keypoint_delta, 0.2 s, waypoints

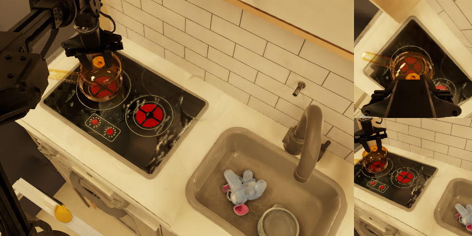R -142 519 411, 0 100 4, 99 -1 17, 23. Camera 601, 0 87 49, 100 0 0

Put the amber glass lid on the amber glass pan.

R497515501522501495476501488
